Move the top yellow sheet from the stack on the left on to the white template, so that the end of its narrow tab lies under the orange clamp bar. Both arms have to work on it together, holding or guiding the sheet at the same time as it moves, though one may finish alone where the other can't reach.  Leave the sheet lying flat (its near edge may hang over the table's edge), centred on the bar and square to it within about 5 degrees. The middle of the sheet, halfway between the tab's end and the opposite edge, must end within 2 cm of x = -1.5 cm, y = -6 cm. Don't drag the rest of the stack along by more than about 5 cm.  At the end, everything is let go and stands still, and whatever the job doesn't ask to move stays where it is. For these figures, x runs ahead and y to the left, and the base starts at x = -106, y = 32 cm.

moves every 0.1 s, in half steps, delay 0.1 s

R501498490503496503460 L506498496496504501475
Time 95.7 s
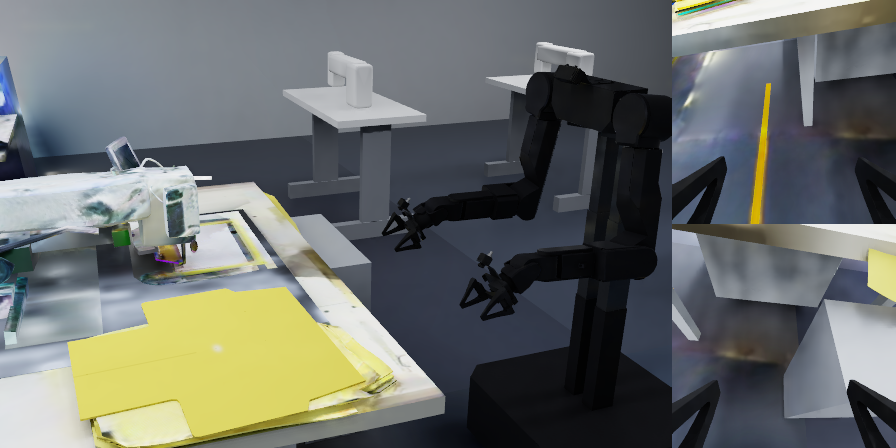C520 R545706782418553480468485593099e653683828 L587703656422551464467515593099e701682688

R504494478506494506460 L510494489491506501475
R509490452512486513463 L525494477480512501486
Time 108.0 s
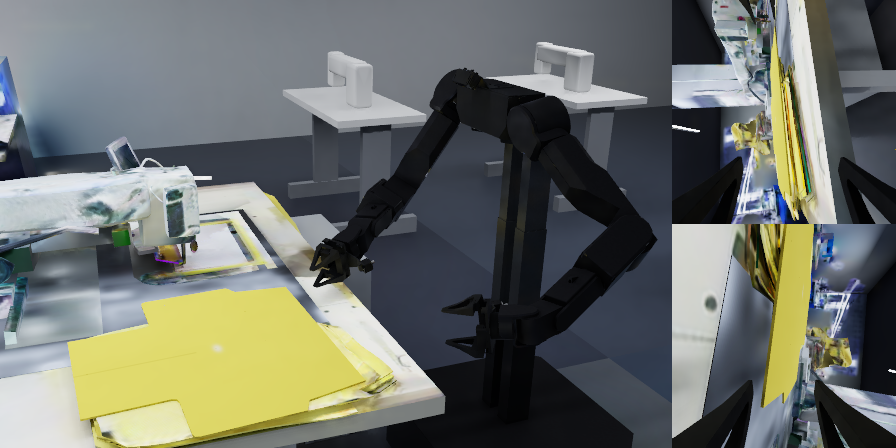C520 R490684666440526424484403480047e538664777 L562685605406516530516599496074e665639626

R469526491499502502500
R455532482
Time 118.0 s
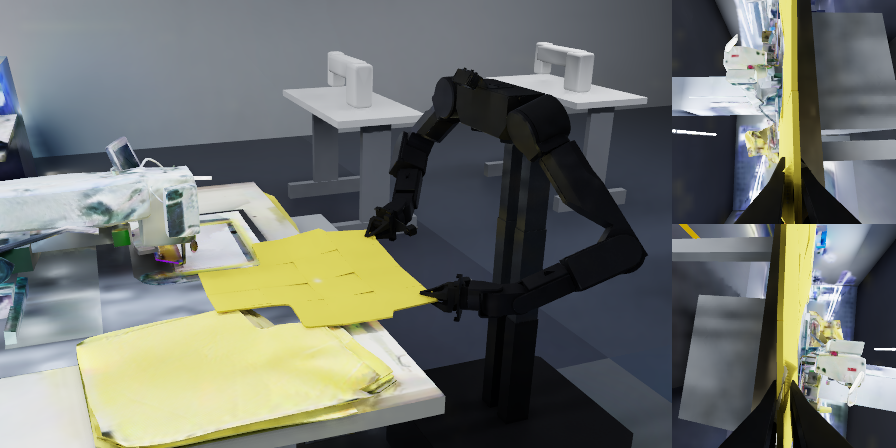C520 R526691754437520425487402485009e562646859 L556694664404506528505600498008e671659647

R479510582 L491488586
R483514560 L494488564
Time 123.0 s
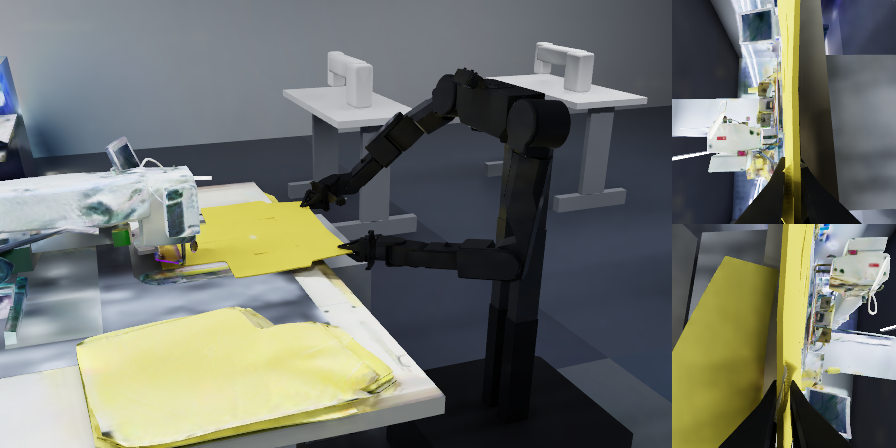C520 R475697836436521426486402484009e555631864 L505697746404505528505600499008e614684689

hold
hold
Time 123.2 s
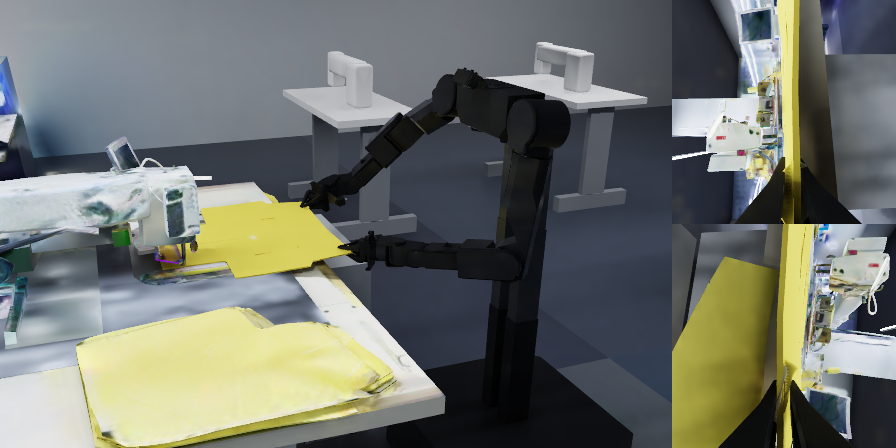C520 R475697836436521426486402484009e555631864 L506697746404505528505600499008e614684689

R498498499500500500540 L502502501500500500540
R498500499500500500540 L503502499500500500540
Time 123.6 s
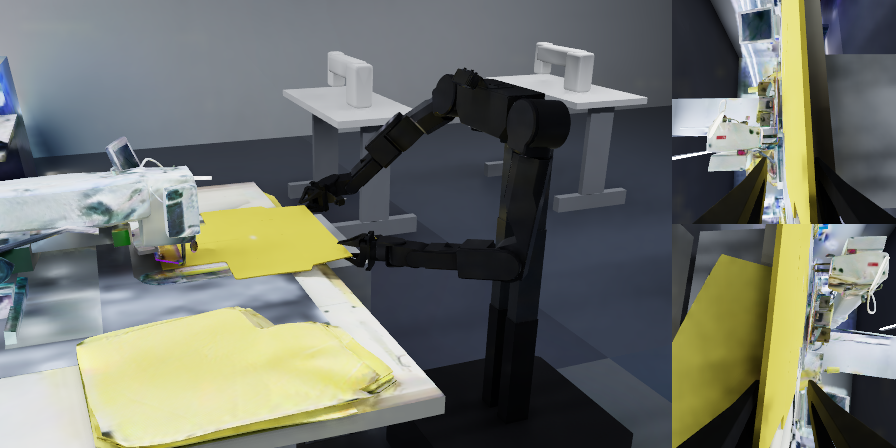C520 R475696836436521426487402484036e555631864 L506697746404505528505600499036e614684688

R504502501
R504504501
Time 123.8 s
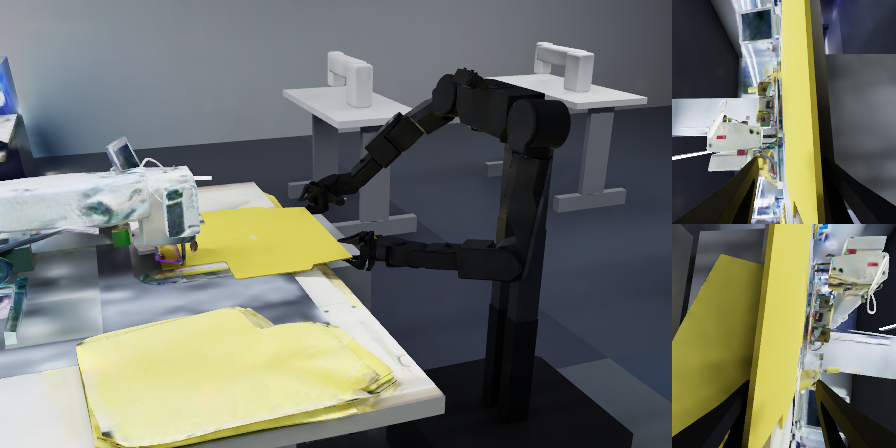C520 R475696836436521426487402484049e555631864 L506697746404505528505600499049e614684688

R504504501
hold
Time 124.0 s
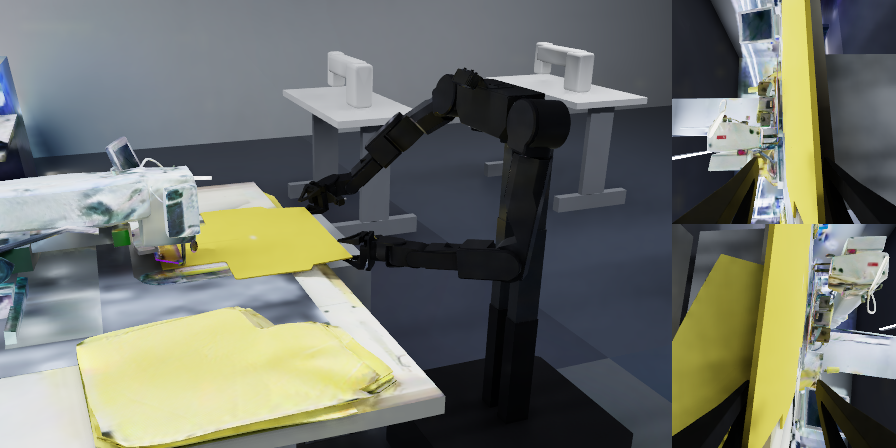C520 R475696836436521426487402484050e555631864 L506697746404505528504600499049e614684688

R509502503 L507498505
R517502506 L516500508
R538502513 L535500515
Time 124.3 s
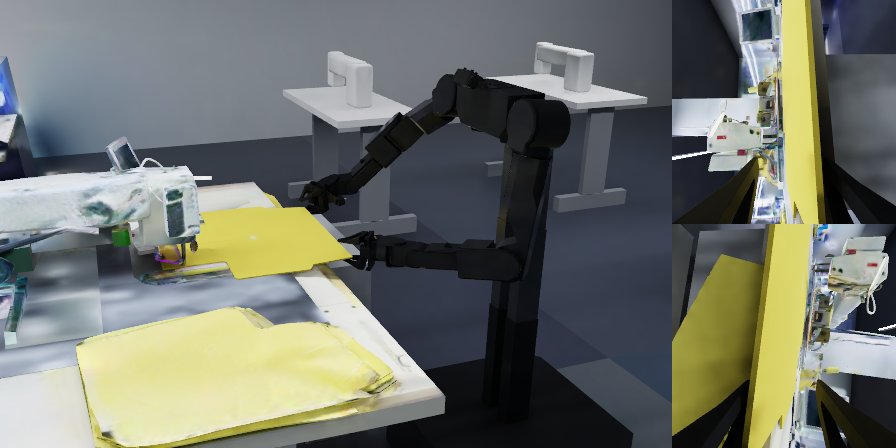C520 R475697836436521426487402484050e555631864 L506697746404505528504600499049e615684688

R546498519 L549502517
R538494518 L545500516e526502488
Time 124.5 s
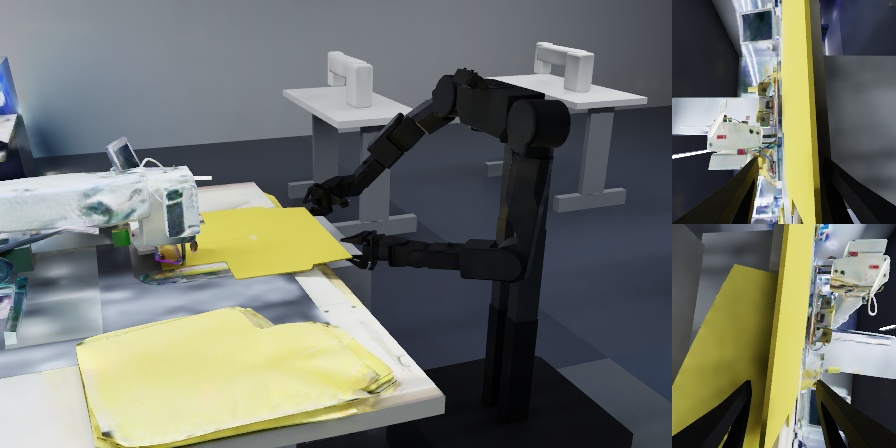C520 R480699836436521426486402484050e557631865 L509697748404505528505600500049e617685689

R524484521 L535498510e516500485
R517482517 L526492509
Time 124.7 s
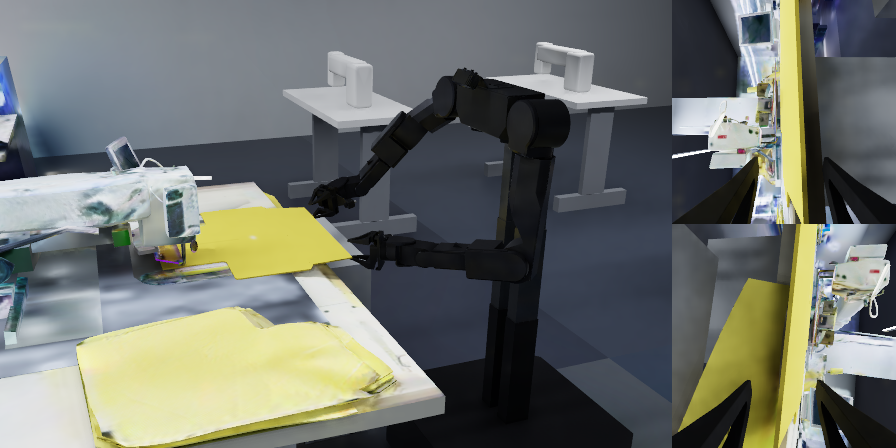C520 R483699838437522426486402484050e558630866 L514698749404505528505600499049e620685688

R522488514 L521490507
R518490515 L524494511
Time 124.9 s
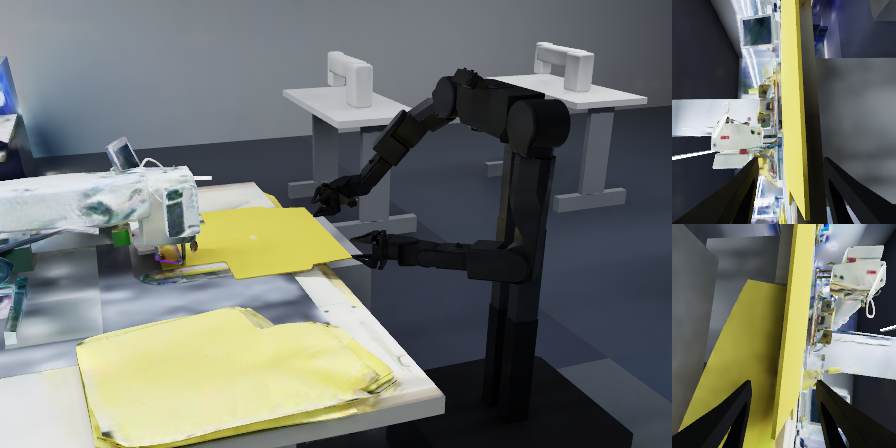C520 R486699838437521426486402484050e559629867 L515697750404505528504600499049e620685687

R512486513 L523500508
R508484513 L518500504
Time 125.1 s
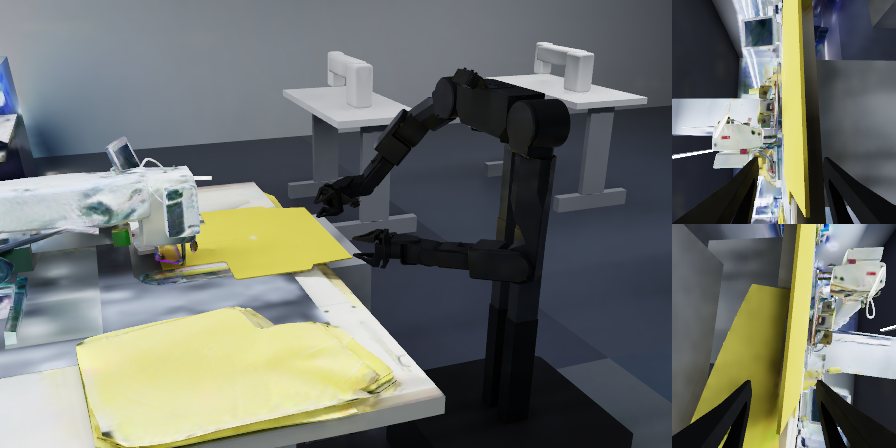C520 R487699839437521426486402484050e560629868 L516697751404505528505600500049e621685687

R508484513 L518498502
R510486512 L520498505
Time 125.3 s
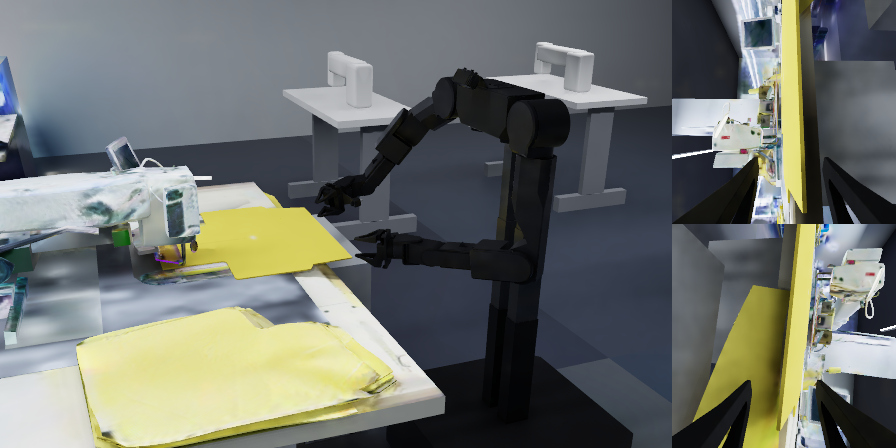C520 R489699840437521426486402484050e561628868 L518697751404505528505600500049e623685687

R510488512 L519498507e506500489
R505488510 L511498504e500498489
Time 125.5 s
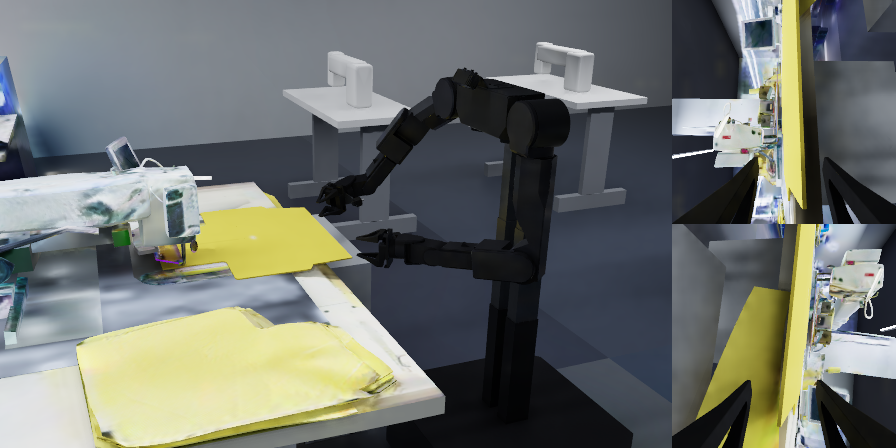C520 R490699840437521426486402484050e561628869 L519697751404505528505600500049e624685687

R499486508 L504496501
R495486507 L498492495
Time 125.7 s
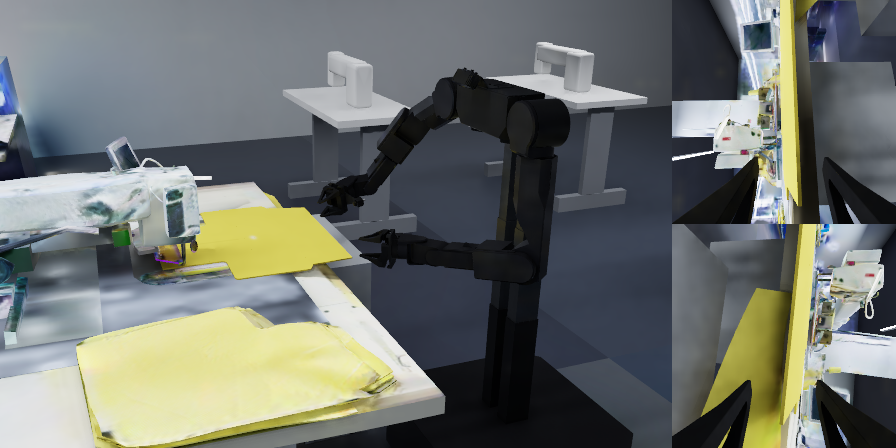C520 R491699840437522426486402484050e561628869 L521698752404505528505600499049e624685687

R495486509 L497492497
R497486509 L498494495
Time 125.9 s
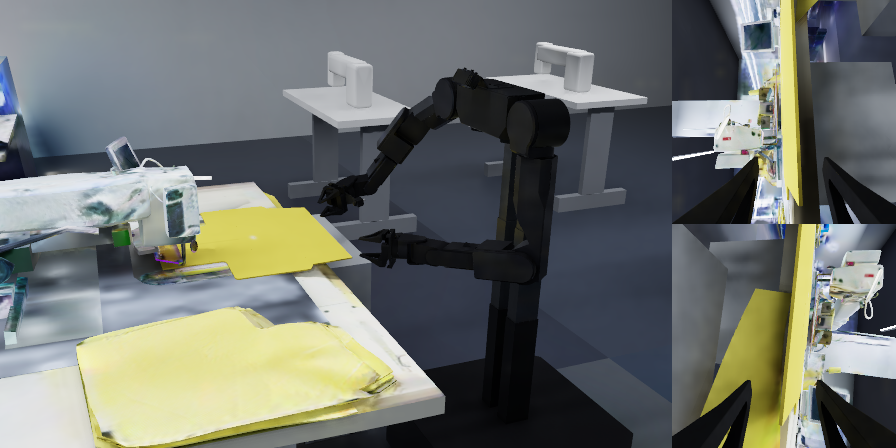C520 R491699840437521426486402484050e561628869 L521697752404505528505600499049e624685686

R495486509 L498498495
R498490506 L497498497
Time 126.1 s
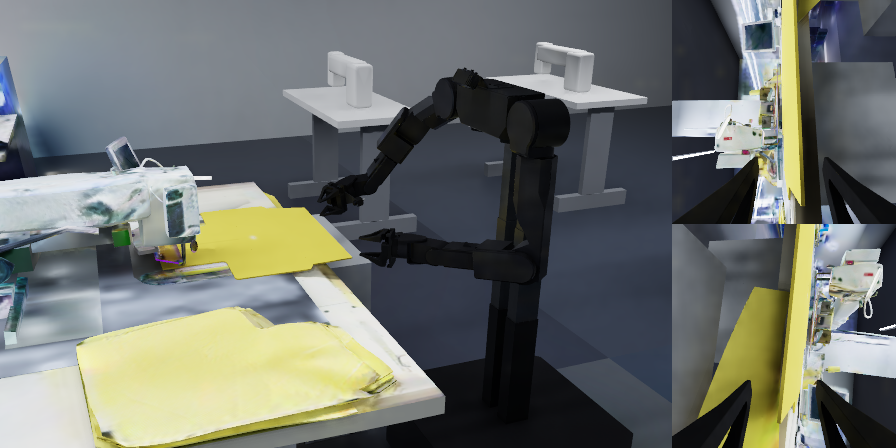C520 R490698841436521426486402484050e561627869 L521697752404505528505600499049e624685686

R499494502 L497498497
hold
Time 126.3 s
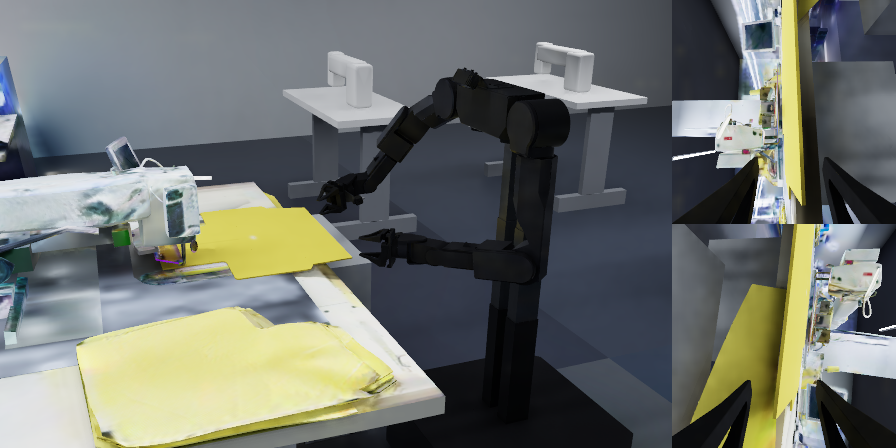C520 R490698841436521426486402484050e561627869 L521697752404505528504600499049e624685686

hold
hold
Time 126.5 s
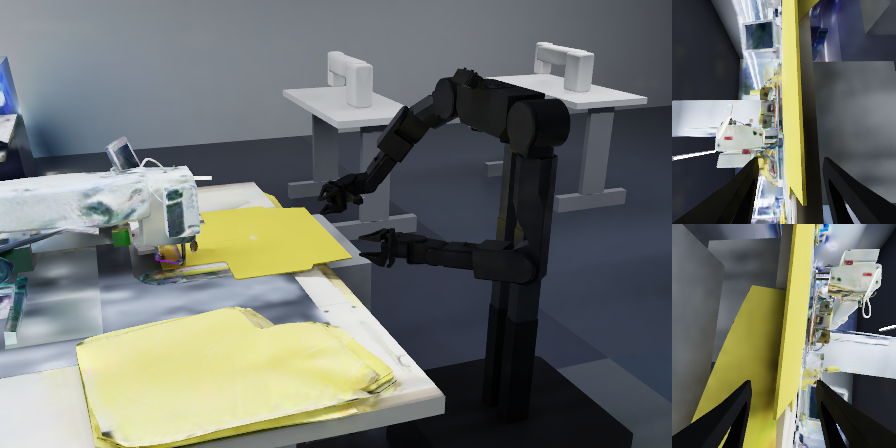C520 R490698841436521426486402484050e561627869 L521697752404504528504600499049e624685686

hold
hold
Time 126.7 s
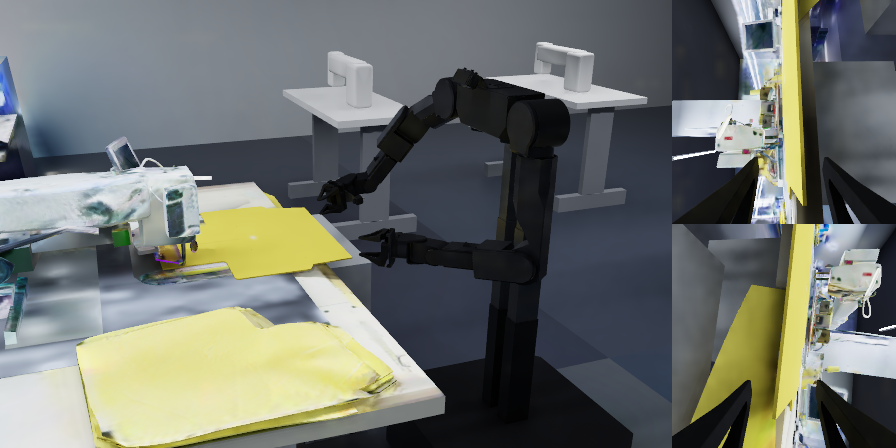C520 R490697841436521426486402484050e561626869 L521697752404504528504600499049e624685686

hold
hold
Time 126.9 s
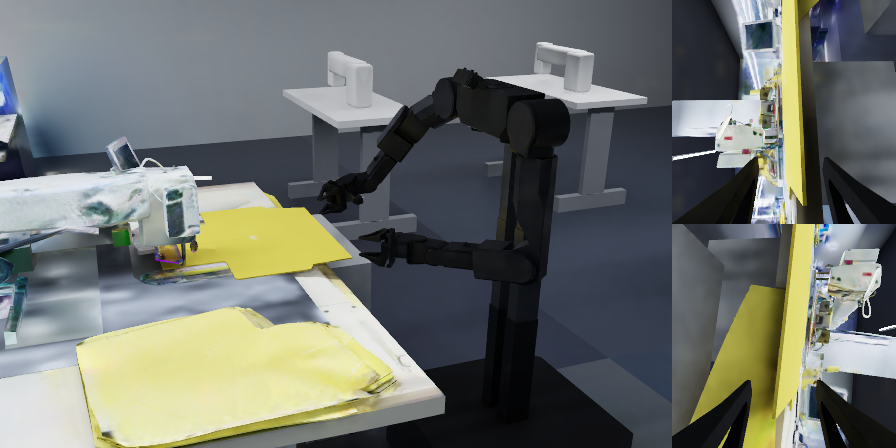C520 R490697841436521426486402484050e561626869 L521697752404504528504600499049e624685686

hold
hold
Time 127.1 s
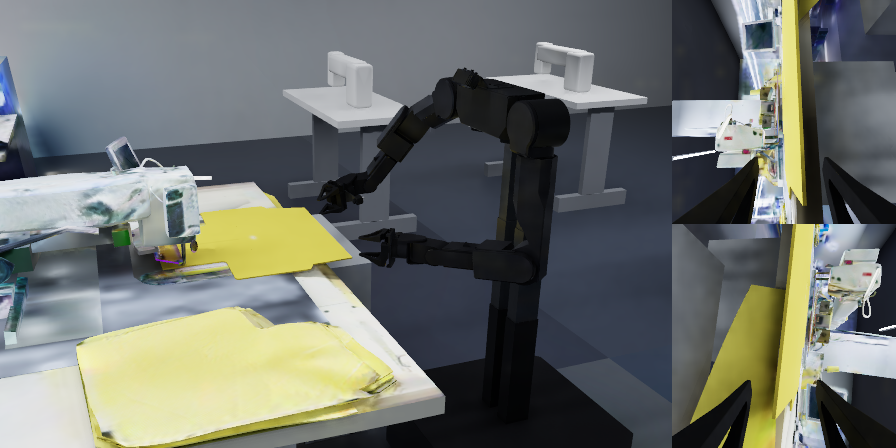C520 R490697841436521426486402484050e561626869 L521697752404504528504600499049e624685686

hold
hold
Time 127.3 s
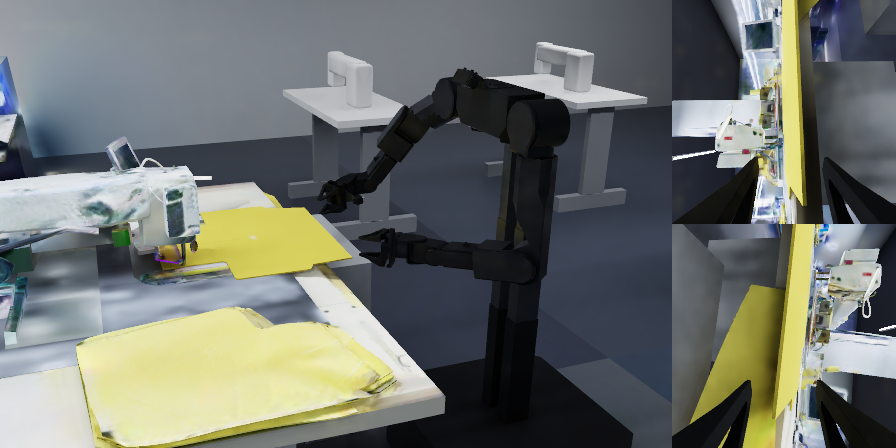C520 R490697841436521426486402484050e561626869 L521697752404504528504600499049e624685686

hold
hold
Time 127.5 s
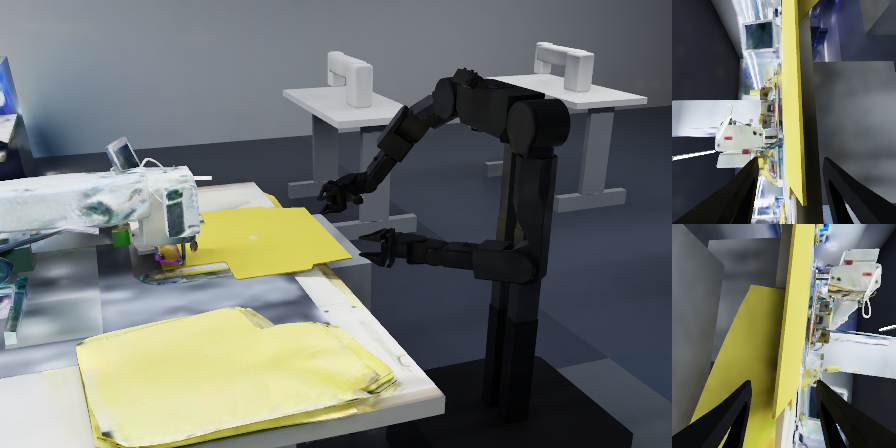C520 R490697841436521426486402484050e561626869 L521697752404504528504600499049e624685686

done
